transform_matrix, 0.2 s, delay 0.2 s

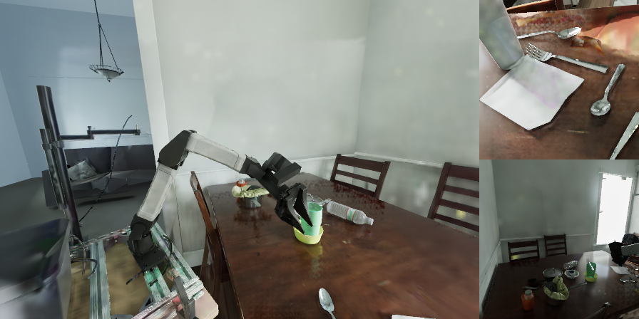R 319 -442 185, -14 -89 -44, -93 26 -24, 34. Camera -122 -618 482, 70 69 -20, 70 -72 -4
matrix: -0.332 -0.934 -0.136 0.319 -0.380 0.264 -0.887 -0.442 0.863 -0.243 -0.442 0.185; gripper: 0.034

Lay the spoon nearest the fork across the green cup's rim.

matrix: -0.506 -0.748 -0.429 0.267 -0.257 0.606 -0.753 -0.485 0.823 -0.271 -0.499 0.091
